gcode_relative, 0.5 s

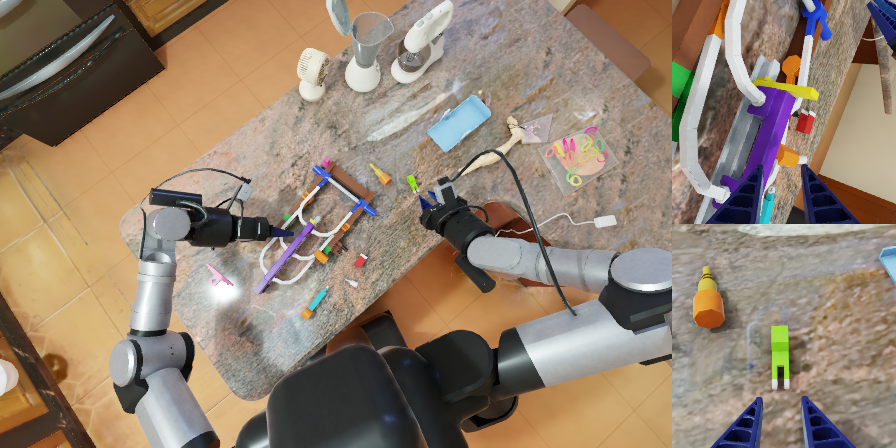R 330 -407 51, 77 1 -64, 1 -100 0, 26. L 386 -29 106, -29 -75 -59, -30 -52 80, 27. Camera 223 -84 960, 15 -7 -99, -43 -90 0

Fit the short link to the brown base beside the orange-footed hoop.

T1 G91 G1 X4.5 Y0.2 Z-7.8 A0.0 B-0.2 C-0.2 S27.2
